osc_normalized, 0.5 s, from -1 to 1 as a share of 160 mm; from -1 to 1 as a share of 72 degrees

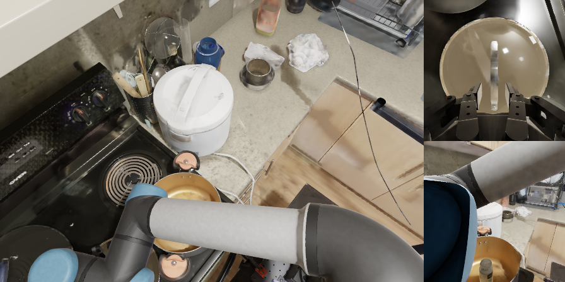R 467 391 97, 0 0 -100, -89 46 0, 34. Camera 256 231 874, 30 -36 -88, -77 -64 0

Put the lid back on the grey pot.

[0.002, -0.001, -0.108, 0.000, 0.000, 0.000, 0.18]
